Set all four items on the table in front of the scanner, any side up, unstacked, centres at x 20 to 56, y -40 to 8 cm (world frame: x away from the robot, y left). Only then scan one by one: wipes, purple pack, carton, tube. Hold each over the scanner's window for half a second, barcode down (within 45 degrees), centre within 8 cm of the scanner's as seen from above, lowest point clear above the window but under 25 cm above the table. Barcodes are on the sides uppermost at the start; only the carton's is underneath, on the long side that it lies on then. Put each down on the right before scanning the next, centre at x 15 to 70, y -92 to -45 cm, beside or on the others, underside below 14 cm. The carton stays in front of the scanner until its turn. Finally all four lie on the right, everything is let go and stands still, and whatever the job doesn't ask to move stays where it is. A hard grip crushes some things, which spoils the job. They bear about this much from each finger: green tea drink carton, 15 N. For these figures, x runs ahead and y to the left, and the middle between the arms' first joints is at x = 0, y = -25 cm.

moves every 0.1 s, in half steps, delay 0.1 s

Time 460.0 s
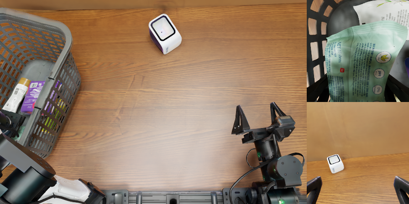C571 R565674308487497599598515514101 L377704294480598496527509596068

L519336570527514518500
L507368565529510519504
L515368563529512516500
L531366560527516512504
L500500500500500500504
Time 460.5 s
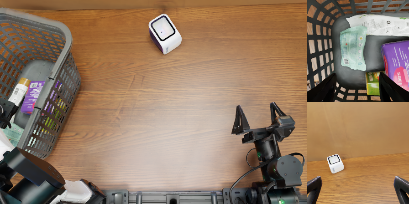C571 R565674308487497599598515514101 L382685299476597502534507594057

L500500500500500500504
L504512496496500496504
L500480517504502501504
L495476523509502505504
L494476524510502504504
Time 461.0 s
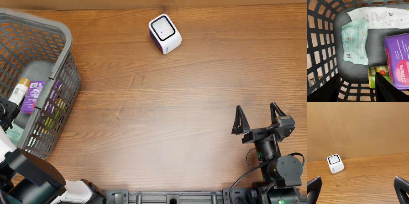C571 R565674308487497599598515514101 L383686297478598498535510593046

L494476524510502504504
L495476526510502504504
L496480521510500504504
L499488516507500501504
L502494513506500500504
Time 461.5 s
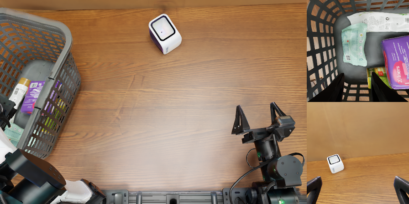C571 R565674308487497599598515514101 L382684298476597500535509593034

L502494510504500501504
L502498507503500500504
L502498504503500500504
L500498503503498500504
L500498503501498501504
